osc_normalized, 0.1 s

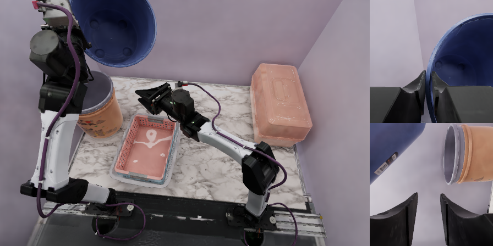R 343 177 360, 60 80 -1, 0 -1 -100, 37. L 370 339 619, 89 35 29, 38 -93 -3, 12. Camera -137 -14 939, 54 3 -84, 8 -100 2

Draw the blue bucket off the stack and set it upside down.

[0.000, 0.000, 0.000, 0.000, 0.000, 0.000, 0.18, 0.000, -0.001, -0.003, 0.000, 0.000, 0.000, 1.00]
